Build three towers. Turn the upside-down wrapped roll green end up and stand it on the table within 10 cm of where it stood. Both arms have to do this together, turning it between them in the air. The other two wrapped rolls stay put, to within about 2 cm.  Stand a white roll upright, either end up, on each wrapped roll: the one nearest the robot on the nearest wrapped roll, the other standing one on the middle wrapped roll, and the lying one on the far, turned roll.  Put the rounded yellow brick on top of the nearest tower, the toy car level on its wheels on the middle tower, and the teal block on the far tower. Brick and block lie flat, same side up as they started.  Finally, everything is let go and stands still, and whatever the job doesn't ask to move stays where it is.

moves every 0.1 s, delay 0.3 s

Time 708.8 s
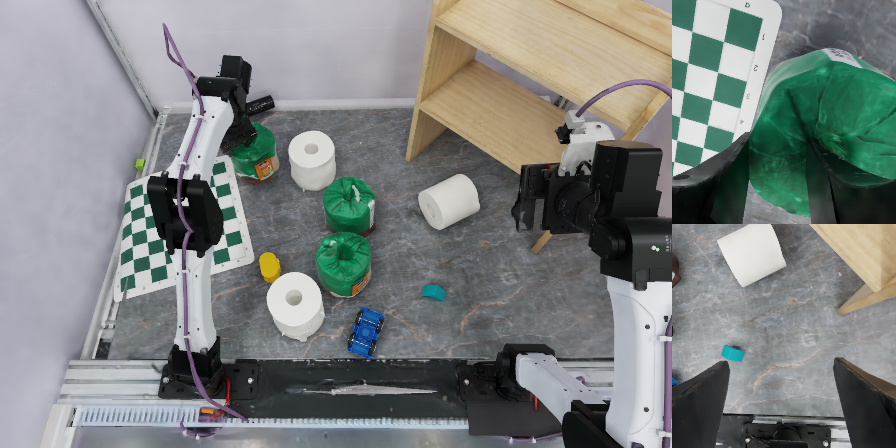C560 R580654345497566575600498505077 L437704420471587540584503555035

L500501502
hold
hold
L500502499
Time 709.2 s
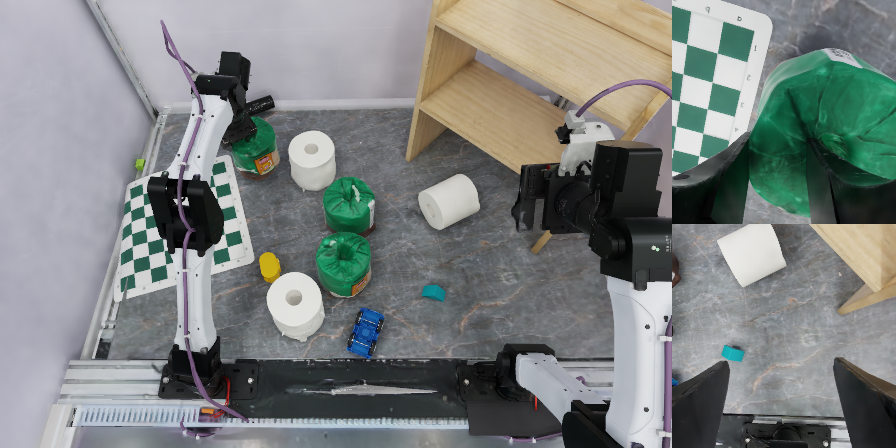C560 R580654345497566575600498505077 L437703422472586543584501554035

L500502498
L500502498
L500502498
L500502498
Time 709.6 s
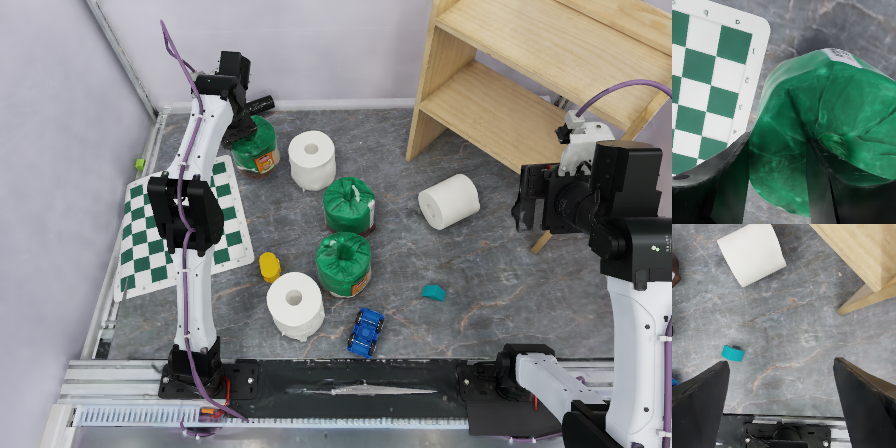C560 R580654345497566575600498505077 L437703422472586543584501554035

L500501498
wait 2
L500498500
L500498500
L500498500
L500498500
L500500500
L500503500
L500506500
L500507500
L500505502
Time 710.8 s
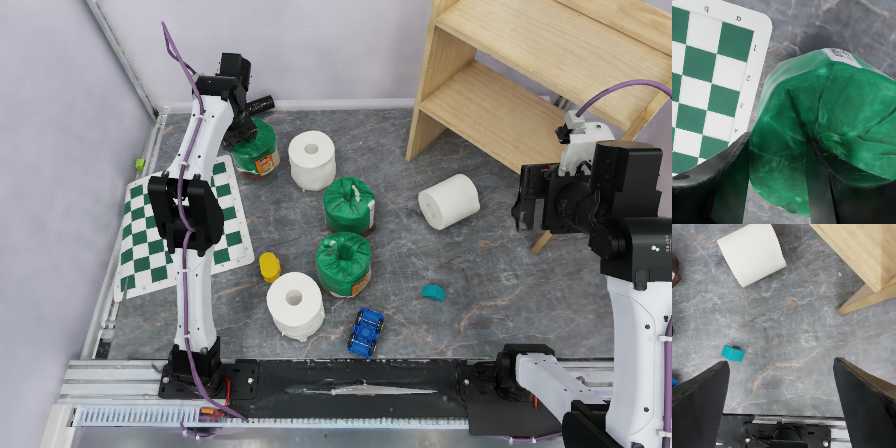C560 R580654345497566575600498505077 L437704421472586542584502554035

L500502503503500500490
L500499504504500499490
L500497504504500499490
L500500500500500500490
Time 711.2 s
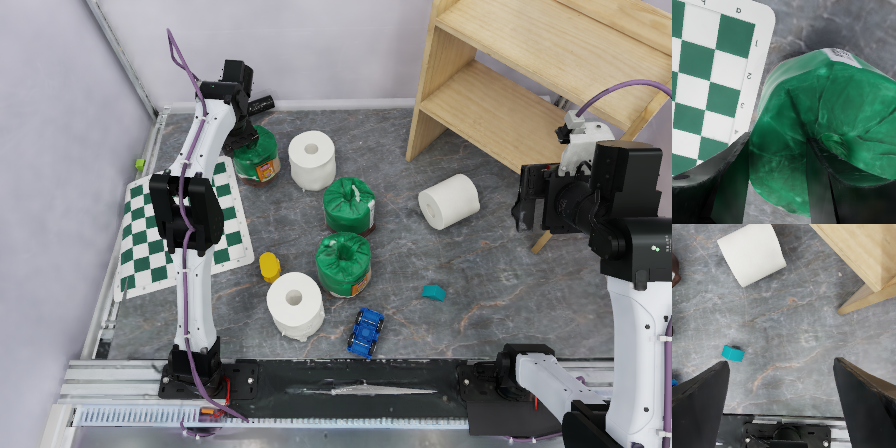C560 R580654345497566575600498505077 L437709420471587540584504553035

L500500500
hold
hold
L500499500500500500515
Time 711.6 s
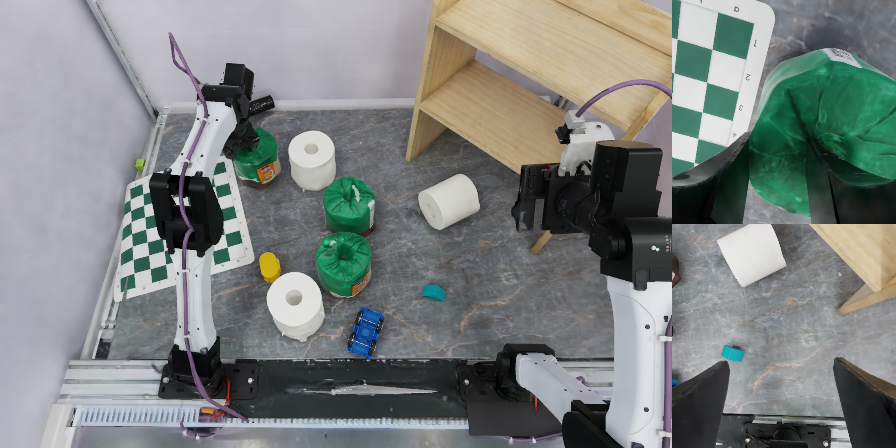C560 R580654345497566575600498505077 L437711420471587540584504553035

L500499500500500500515
L500498500500500500520
L500497500500500500507
L500495500500500500509
L500495499500500500505
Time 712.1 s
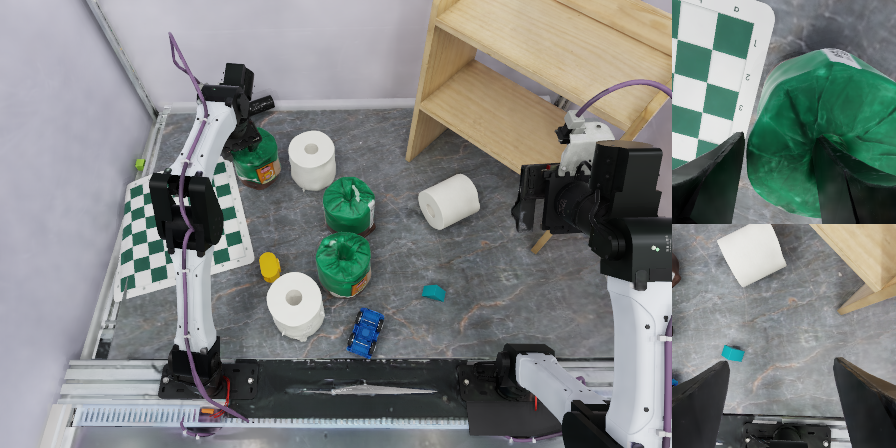C560 R580654345497566575600498505077 L437711420471587540584504553051

L498491497499500500509
L497487495499500501506
L498477495502500502509
L498472493503500504506
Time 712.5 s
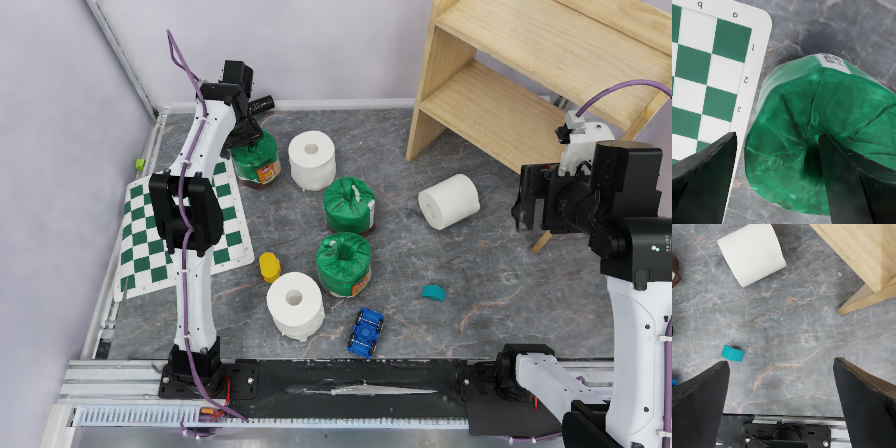C560 R580654345497566575600498505077 L437709421472587541584502554060

L510468491505500503508
L522458491508501502505
L534455490510501499506
L545456490511501496500
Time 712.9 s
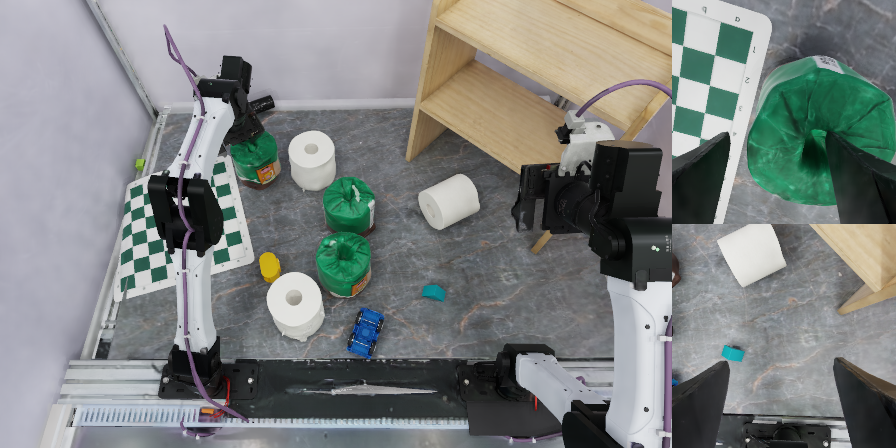C560 R580654345497566575600498505077 L437705421470586542584503554071

L547462489510501495500
L544468488509500494500
L542472488508499494500
L543473487508499493500
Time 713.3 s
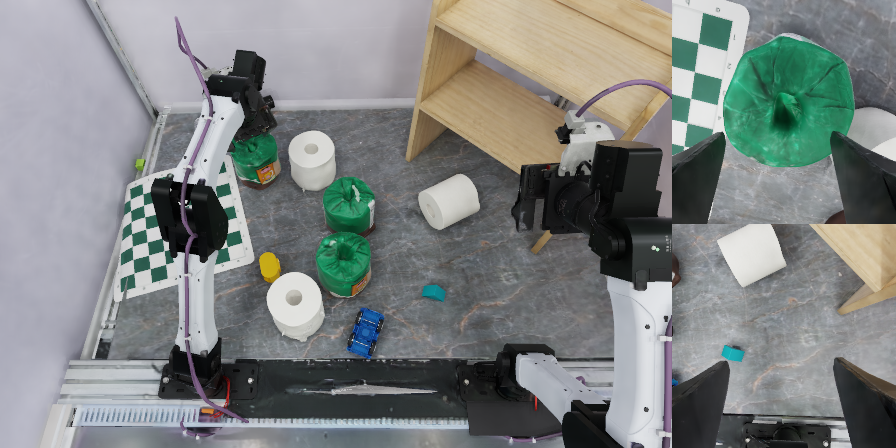C560 R580654345497566575600498505077 L447698420473583549586498551076

L530476489507498495500
L531476489508498494505
L532476488508498494505
L539476487509499493500
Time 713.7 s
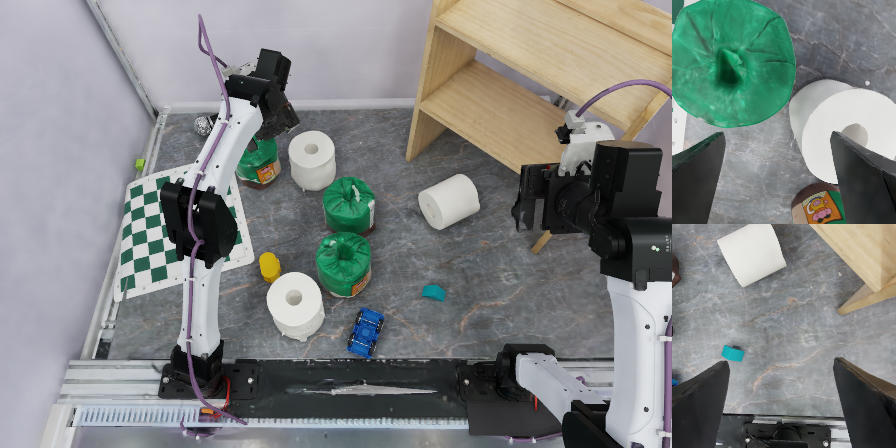C560 R580654345497566575600498505077 L463693417480581554587489548076

L531480490508499495500
L534482489509500494495
L534484489509499494495
L540482488510499493500
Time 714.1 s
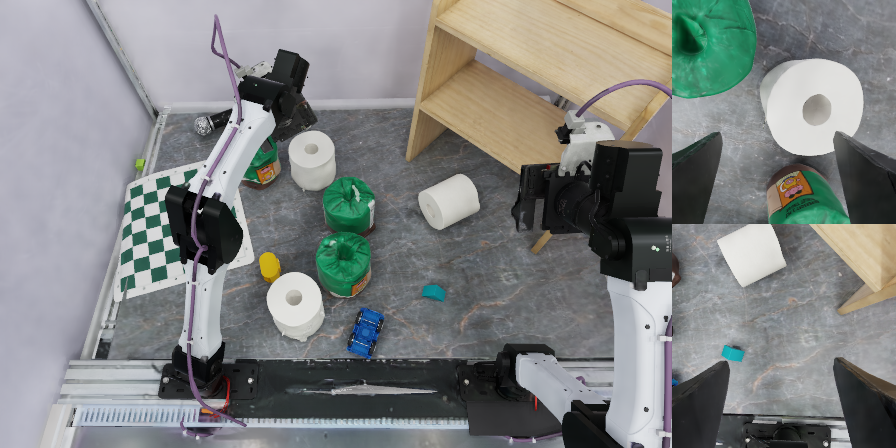C560 R580654345497566575600498505077 L471689415484580558586483547081

L530481492510499494500
L534481491510500493493
L534483489511499492493
L539482488512499491495
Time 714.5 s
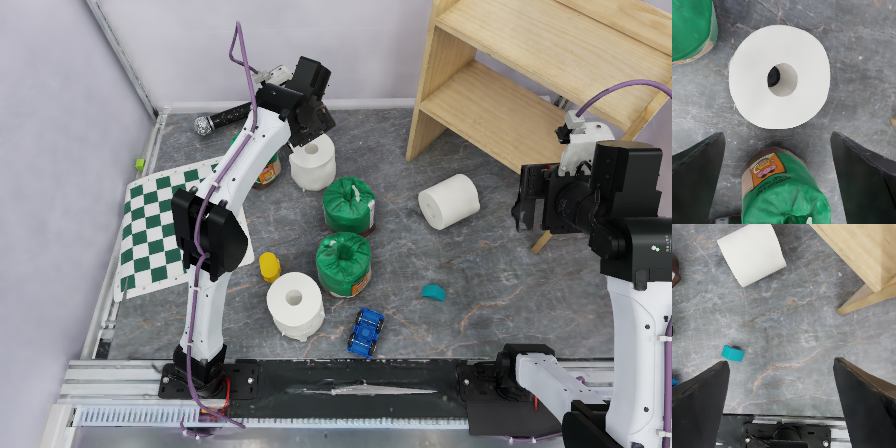C560 R580654345497566575600498505077 L482688411489577562586477544076

L530483491510499492500
L534482490511500491494
L534484490512499491494
L538486487512499490495
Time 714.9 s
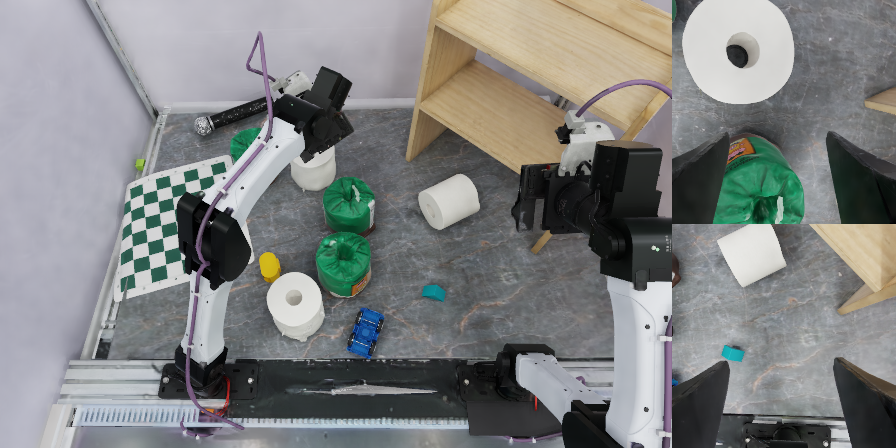C560 R580654345497566575600498505077 L493687407494574567586469541070

L530484490511499491500
L534484489511500490500
L534486488512499489500
L538487485513499488500
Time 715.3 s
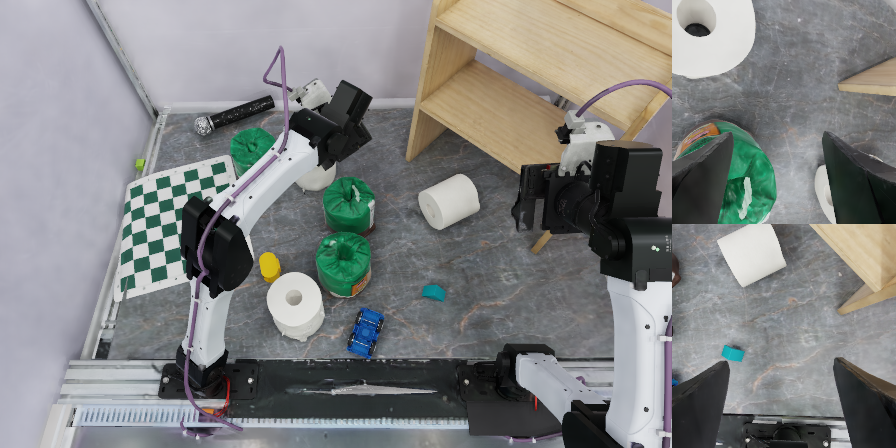C560 R580654345497566575600498505077 L504687404500570572585462537064

L529486489511499490500
L533486487511500488500
L533487487512499487500
L536492483513499486500
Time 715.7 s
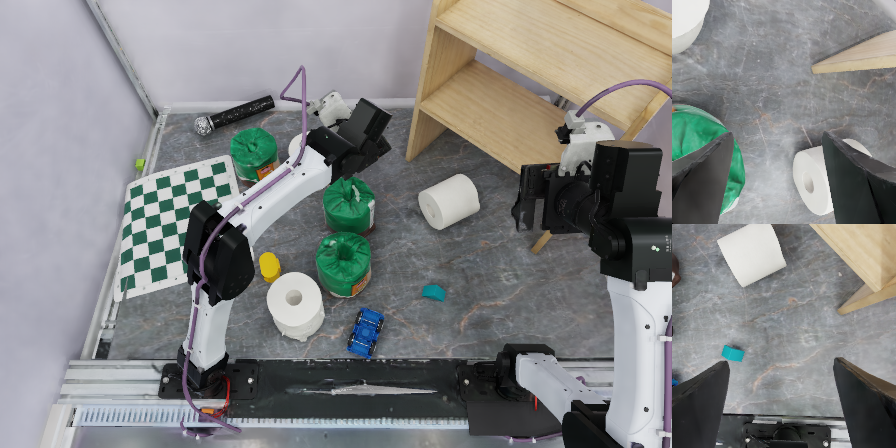C560 R580654345497566575600498505077 L516689398508564576582453531064

L527490488511499488500
L531491485511500487506
L530490486512499485506
L533495483513499484500
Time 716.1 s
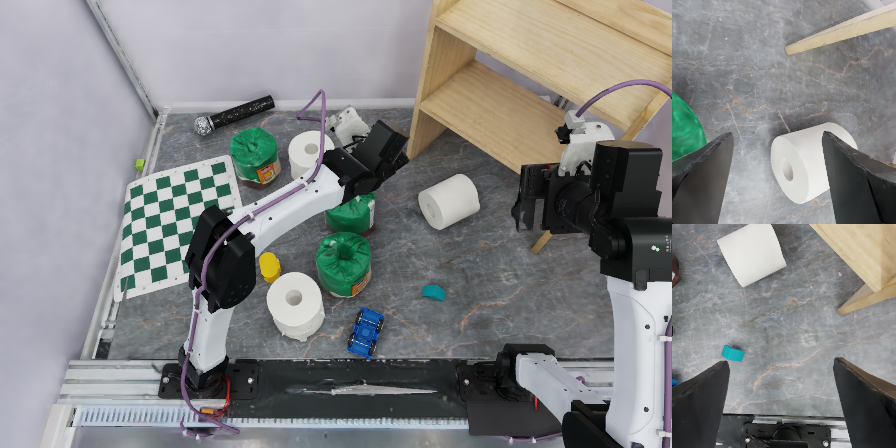C560 R580654345497566575600498505077 L526692393514558580579445526064

L525493487511499486500
L527495484511499485500
L526498485512499484500
L526505483512499483500
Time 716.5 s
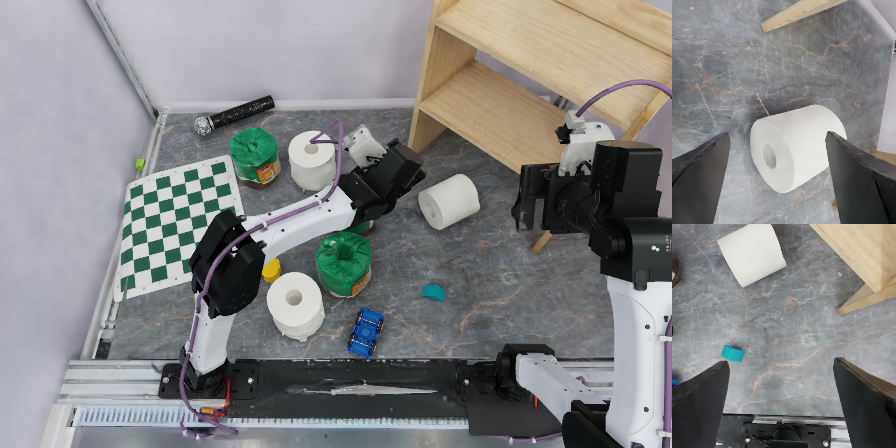C560 R580654345497566575600498505077 L533695388519552583575437522069

L520502487510499486500
L519501488509499486500
L514504492508498488500
L511513492507498490500
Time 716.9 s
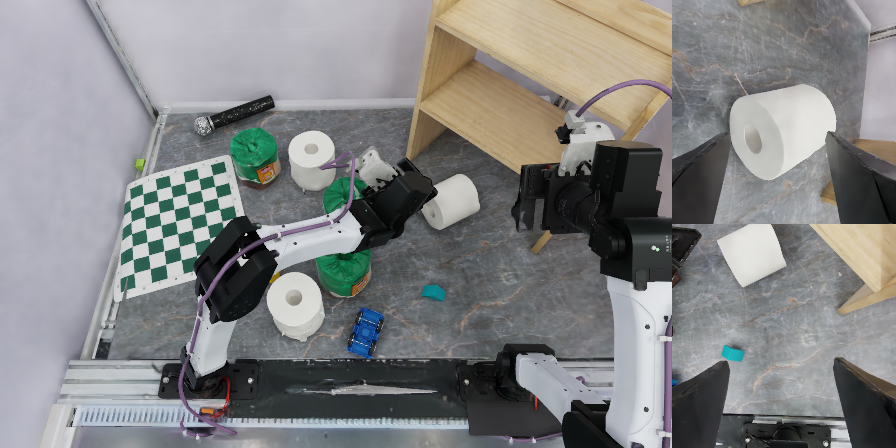C560 R580654345497566575600498505077 L540700383526543586568429515069

L509518492505498493500
L509518492504499494500
L507516493503499495500
L504512494502499496500
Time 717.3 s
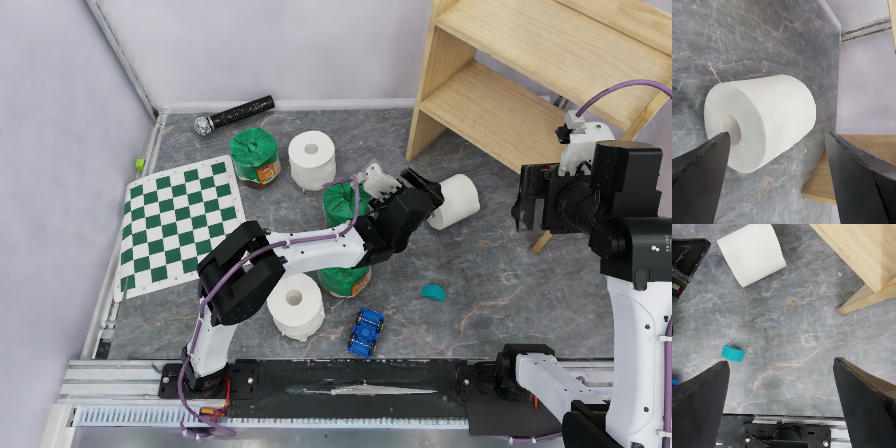C560 R580654345497566575600498505077 L545701380530533589560420510069

L503512494502499497505
L503514493502499497505
L503518492
L503521492501500498500
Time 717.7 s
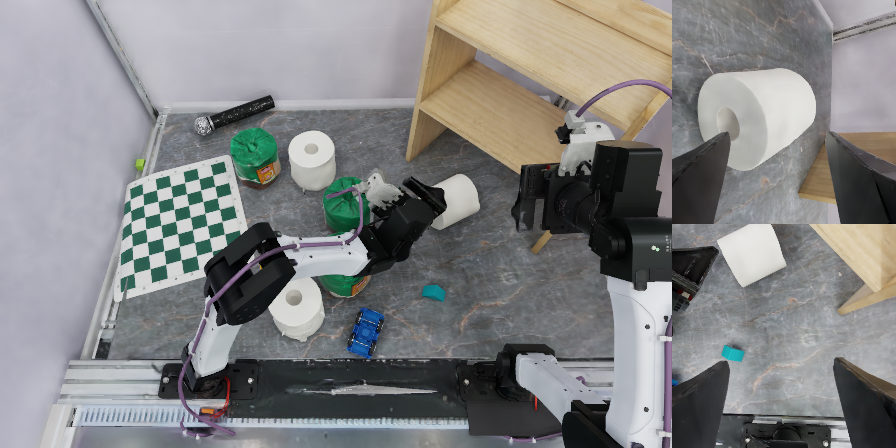C560 R580654345497566575600498505077 L546702379531530590557418508070

L502518493
L501514495
L501510495
L500510495
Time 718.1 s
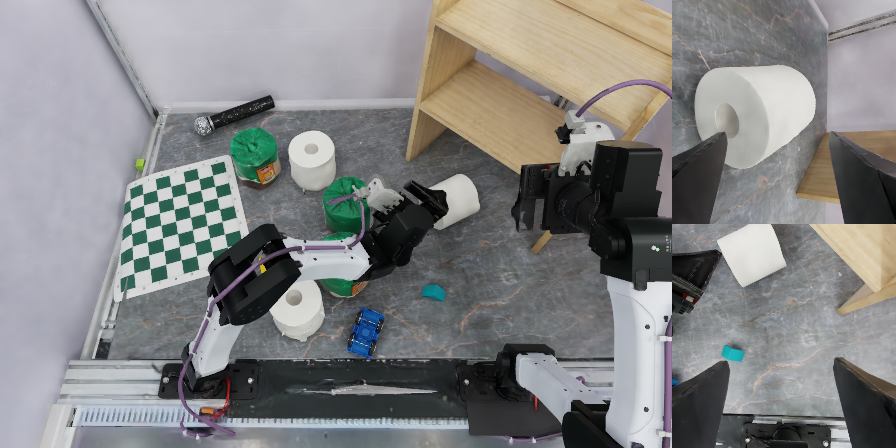C560 R580654345497566575600498505077 L547704378532528591555417507073

L500511495
L500512495
L500511495
L500508497
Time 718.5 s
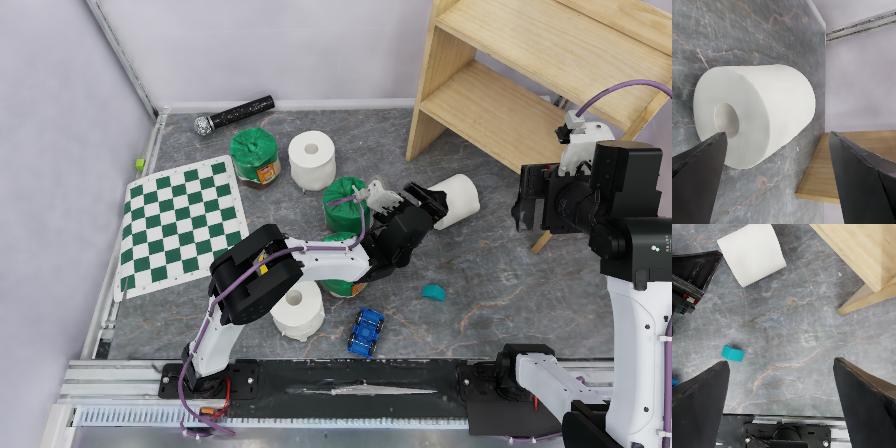C560 R580654345497566575600498505077 L547705378532527591554416506073

L499503499
hold
hold
hold
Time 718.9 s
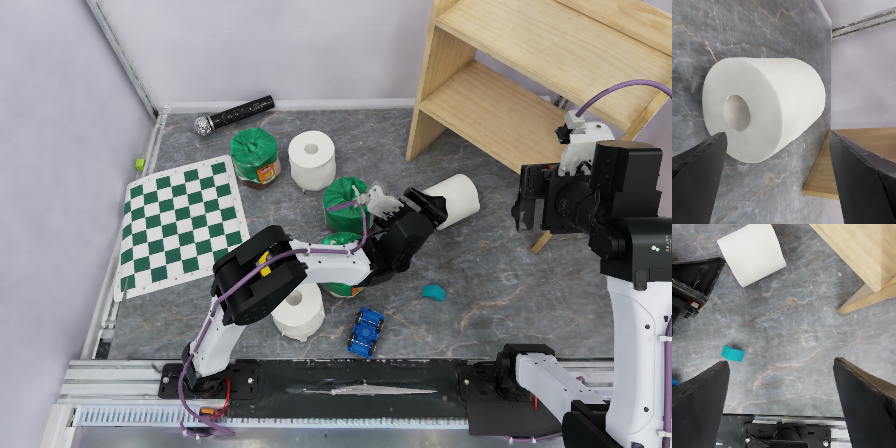C560 R580654345497566575600498505077 L547708376532528591554416506073

hold
L501502503500498501500
L503503506
L508506510500496500509
L512504513500495500509
L513501514501495499506
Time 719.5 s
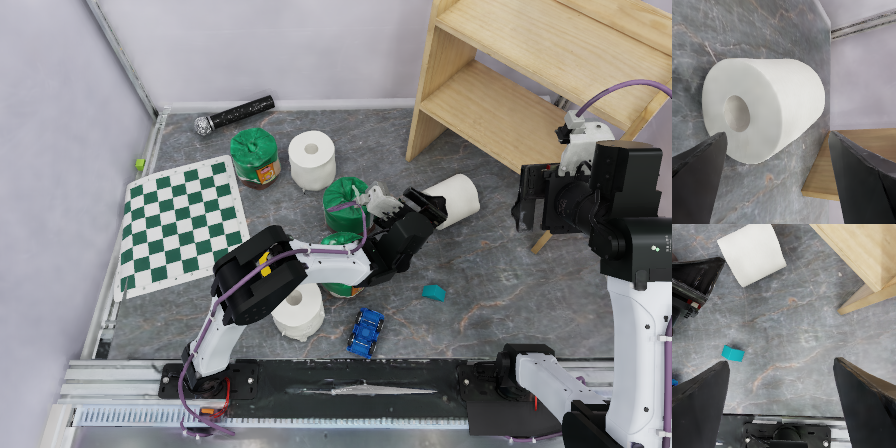C560 R580654345497566575600498505077 L547708377531528591554416507073

L511499511500496500500
L509499509500497500500
L509499508
L509499507
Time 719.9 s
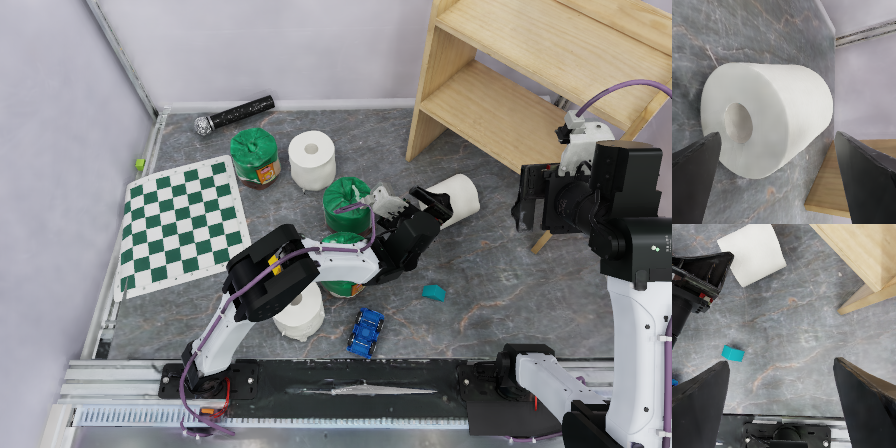C560 R580654345497566575600498505077 L550711380528527592554416508082

L507500505
L506499505
L507499505
L506497505
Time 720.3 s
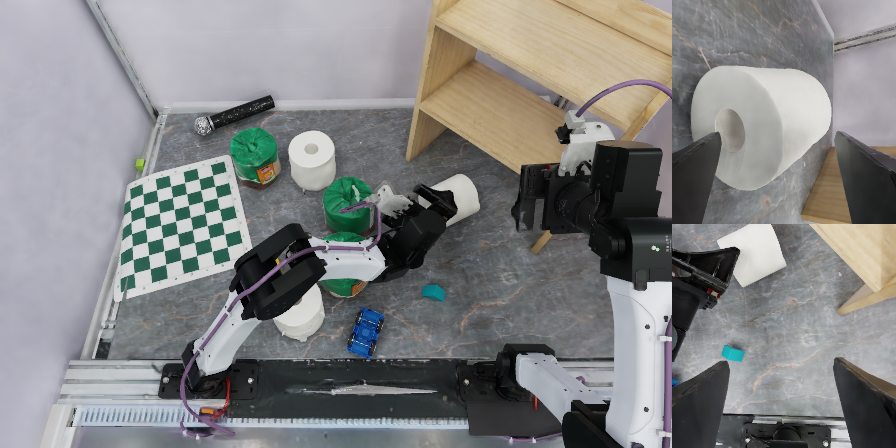C560 R580654345497566575600498505077 L553712382526527593553416509082

L505497504
L502498503
L502497502
L502497503
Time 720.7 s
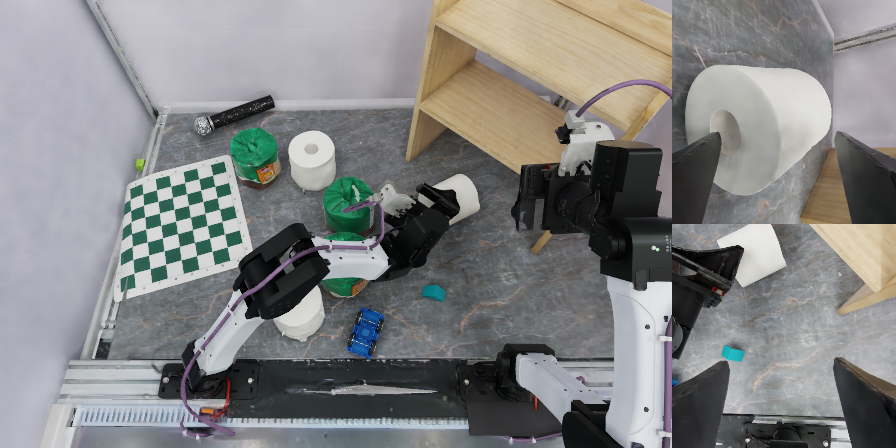C560 R580654345497566575600498505077 L554712382526527593553416509082

L502497502
L502497502
hold
hold
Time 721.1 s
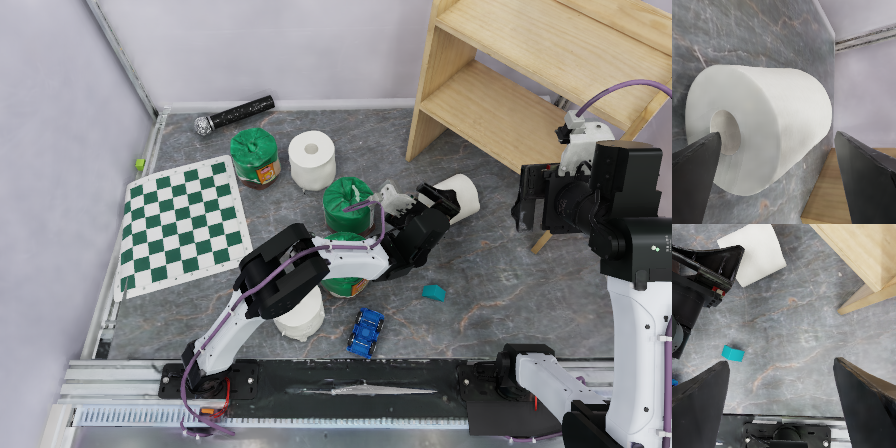C560 R580654345497566575600498505077 L554712382526527593553416509082

hold
hold
hold
hold
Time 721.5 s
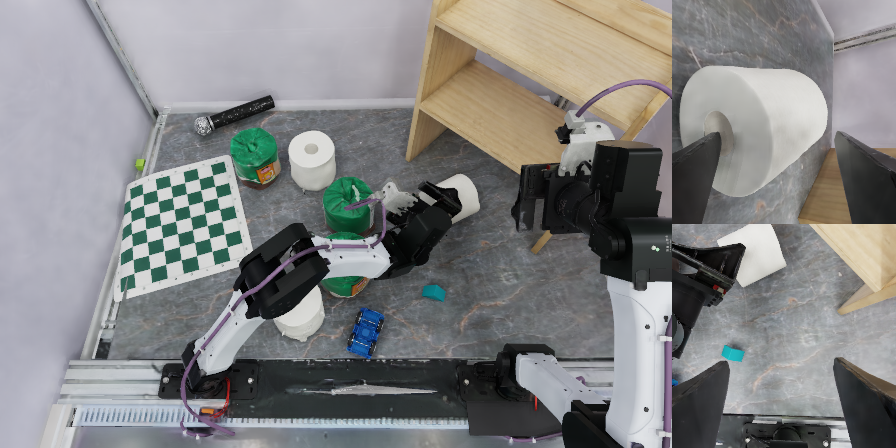C560 R580654345497566575600498505077 L554711383526527593554416510082

hold
L502500502
L503501503
L507504506
L508505508
L507505507
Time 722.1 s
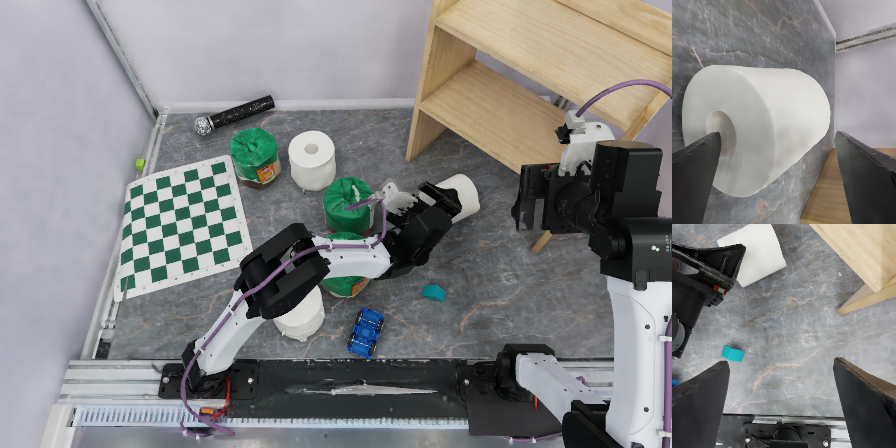C560 R580654345497566575600498505077 L555712383526527593554416510082

L506504506
L504503506
L505502508
L504502507
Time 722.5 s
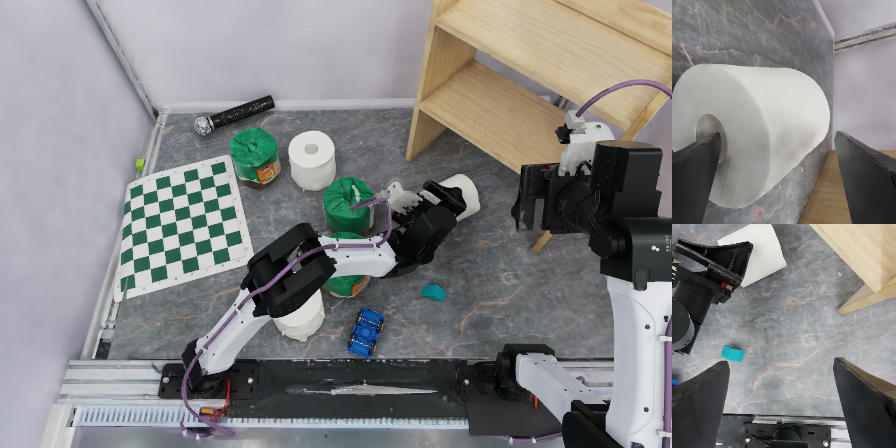C560 R580654345497566575600498505077 L557713384526527593553416509082

L503502508
L503502507
L502501506
L501501504
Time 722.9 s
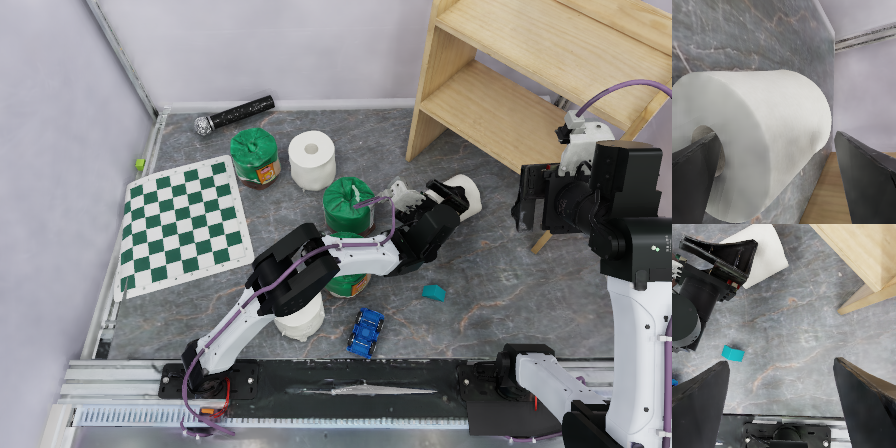C560 R580654345497566575600498505077 L559714386526527593553416510082

L500501503
L500500503
L500500503
L500500502
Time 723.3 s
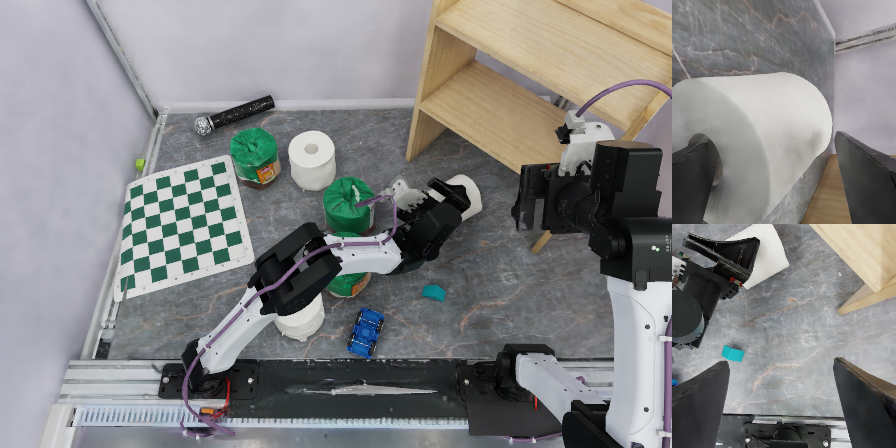C560 R580654345497566575600498505077 L560714387525527593553416510082

hold
hold
hold
hold
hold
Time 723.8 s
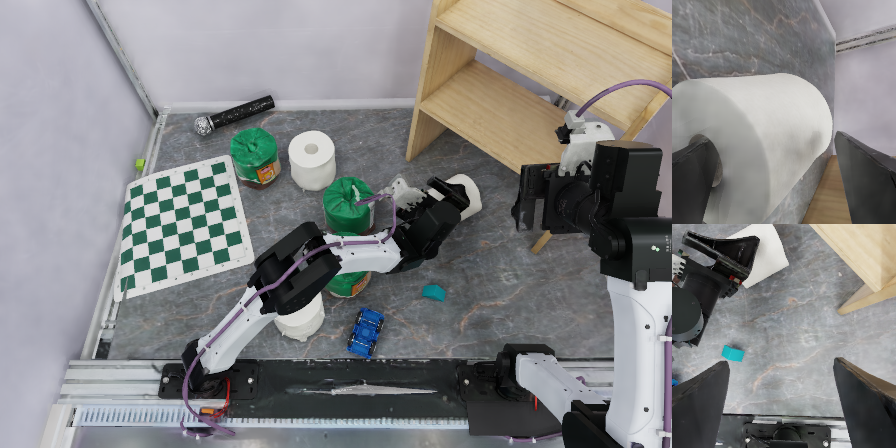C560 R580654345497566575600498505077 L560714387526527593553416510082

L500500500500500501493
L500500500500500501493
L500500500500500501473
L500499500501500500478
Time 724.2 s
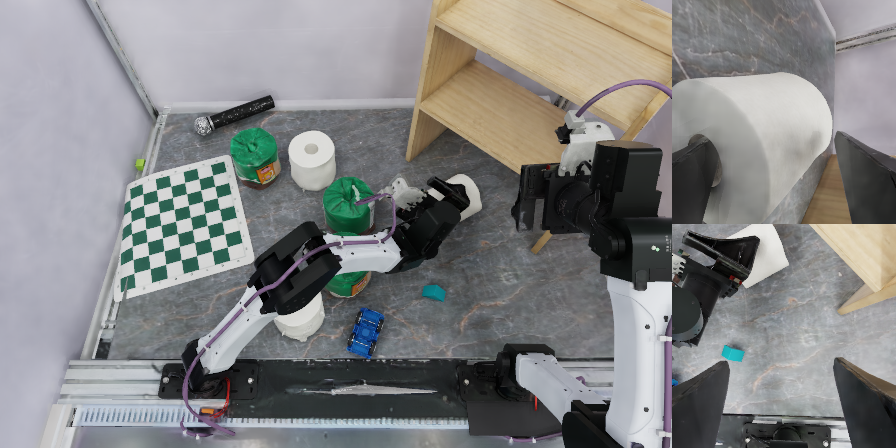C560 R580654345497566575600498505077 L560714387526527593553416510081

L500499500501500500461
L498502500500499501472
L497504499500499502460
L494511498498499504468
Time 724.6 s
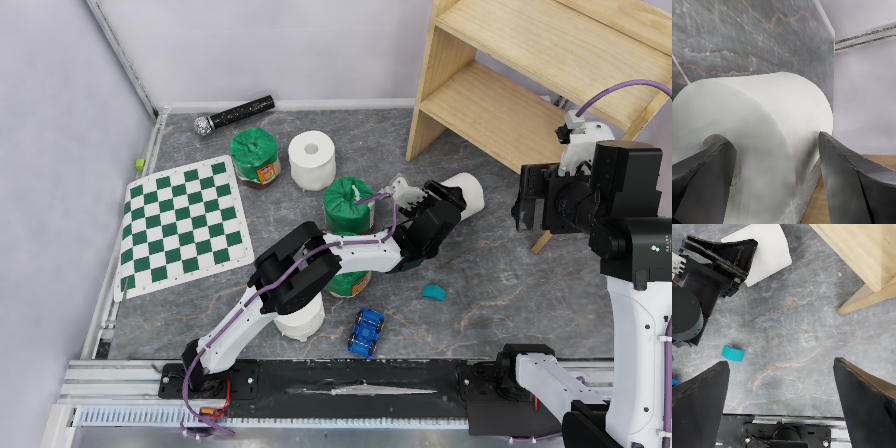C560 R580654345497566575600498505077 L560714387526527593553416509055

L494512498498499504461
L494512498498499504461
L494512498498499504462
L494512498498499504490
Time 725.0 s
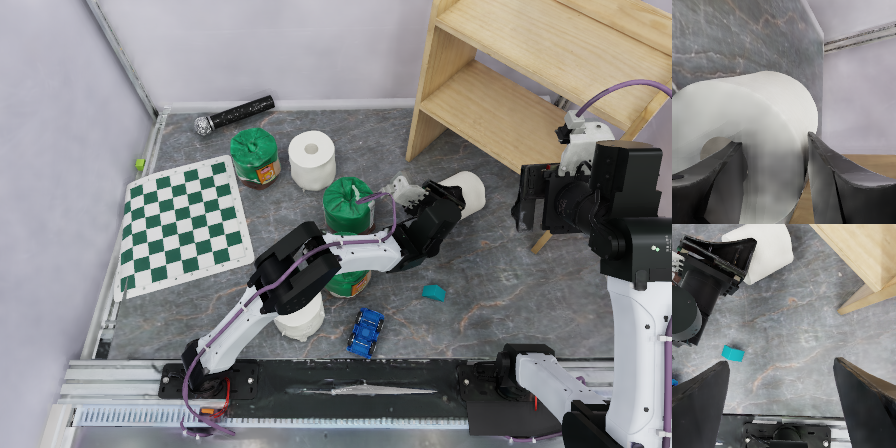C560 R580654345497566575600498505077 L561711388527525593550414508039

L494512498498499504490
L495510498498499504490
L495506498499499504490
L496502498499500504490
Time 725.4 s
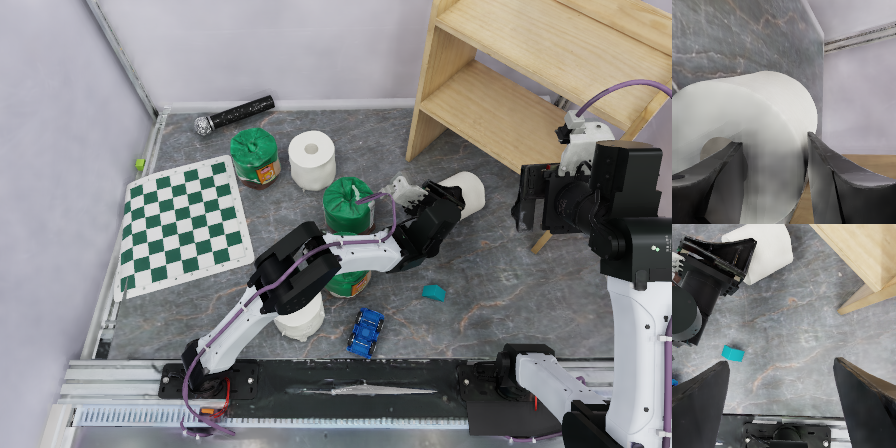C560 R580654345497566575600498505077 L561712388527525593550414508039

L496493499499500504490
L496485499499500504490
L496475499499500504490
L497467499499500504490
L499460500
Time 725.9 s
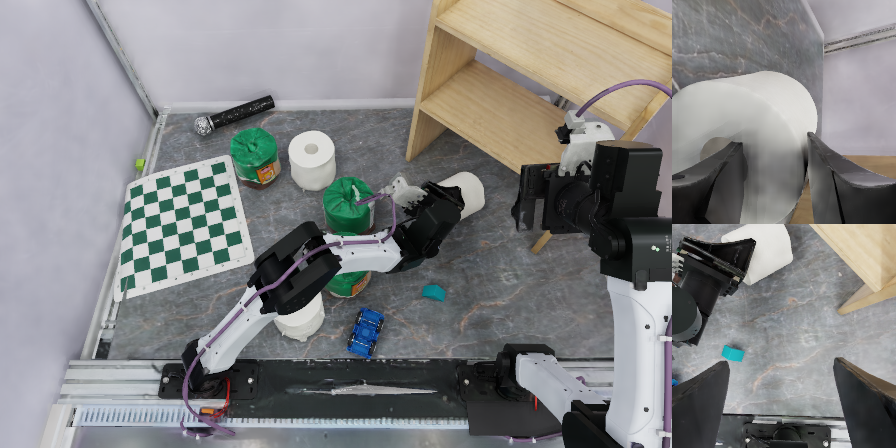C560 R580654345497566575600498505077 L561712388527525593550414509039

L502454500
L503453501
L504452501503501496490
L506453502504501493490
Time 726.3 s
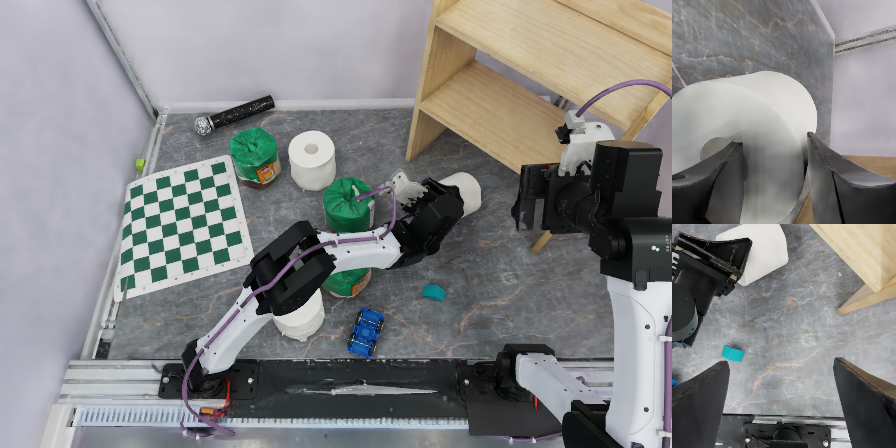C560 R580654345497566575600498505077 L559710387524530592556418512039

L507453502505501492490
L508454503505501491490
L508453503506501491490
L508453503506501490490
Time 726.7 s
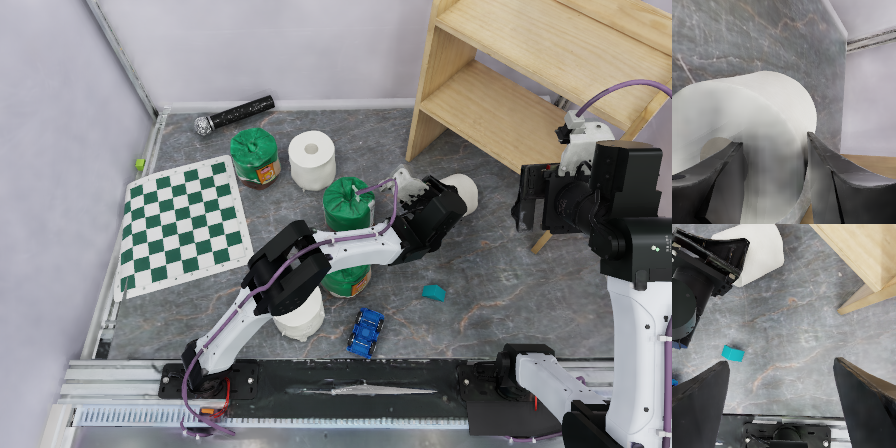C560 R580654345497566575600498505077 L558709387522534591560421514038

L508453503506501490490
L508455503506501490490
L509459503505500490464
L509463503505500489466
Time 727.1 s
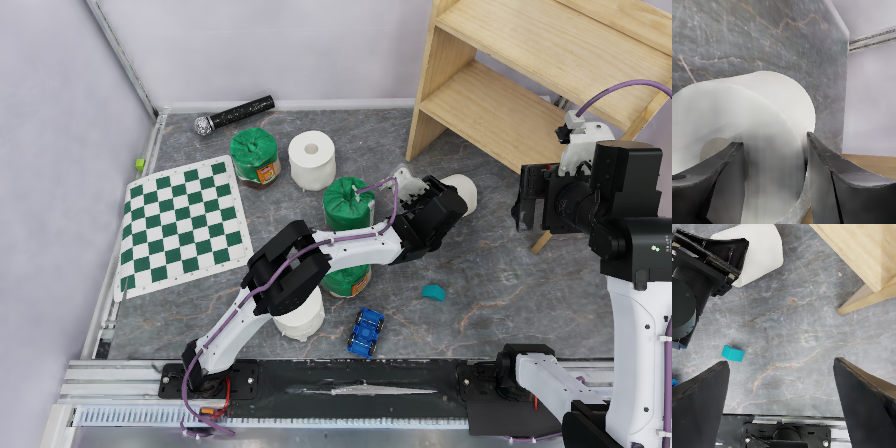C560 R580654345497566575600498505077 L558709387522534591561422514037

L508470503504500490466
L505481502503500492467
L505491501502500494490
L504498501501500496490
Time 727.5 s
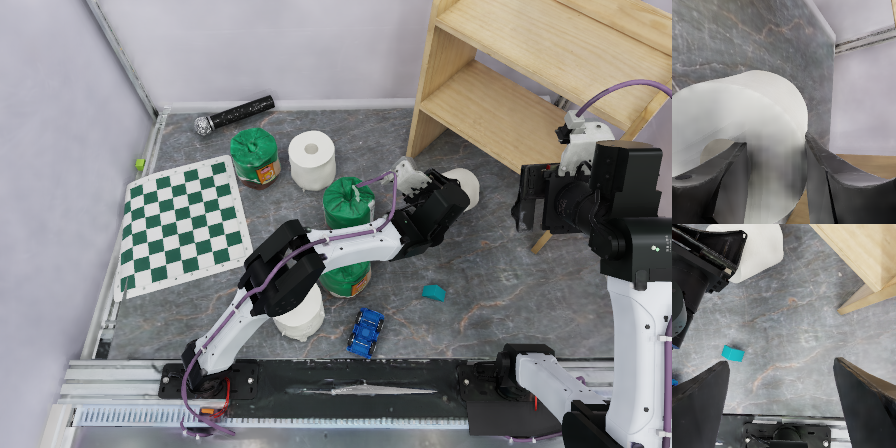C560 R580654345497566575600498505077 L559702387524531592559420512034

L503502500
L502503500
L501505500
L500506500
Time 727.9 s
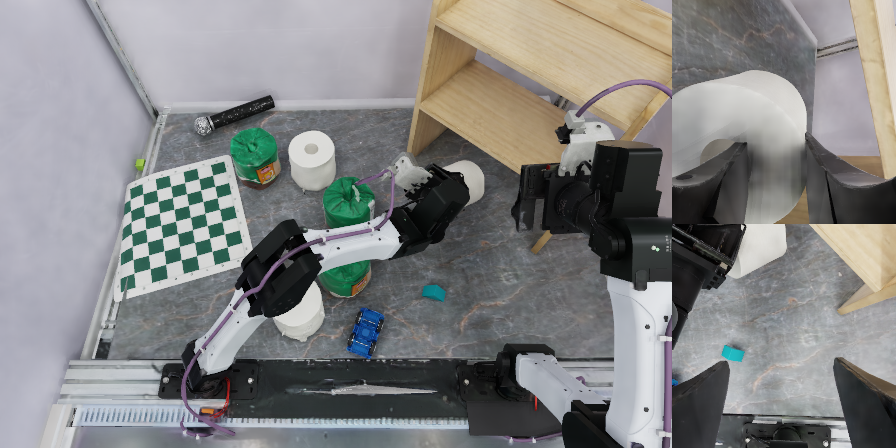C560 R580654345497566575600498505077 L560697388525527593555417510033

L500506500
L500506499
L500506499
L500506500
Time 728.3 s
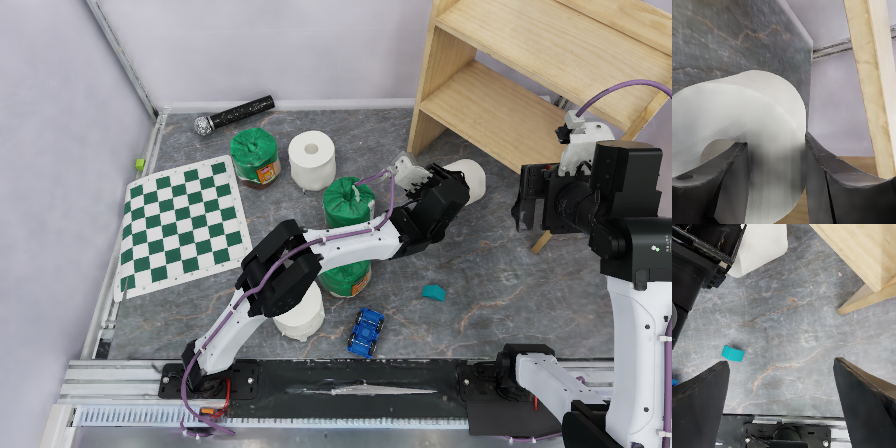C560 R580654345497566575600498505077 L560696388525527593554416509033

L500506500
L500506500
L500506499
L500506500
L496504500499501504490
L491502501498502507490
L480496503497505513490
L469490505496507519490
L458481511496509523490
L451471514496510524490
L458472511497510521490
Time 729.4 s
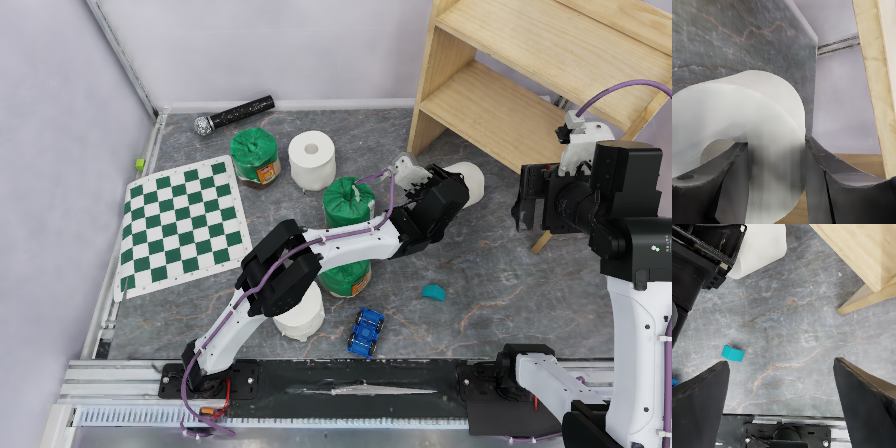C560 R580654345497566575600498505077 L558699388526531591559420510033

L460476511497510521490
L464480511497511520490
L463478513497511520490
L460472517498511518490
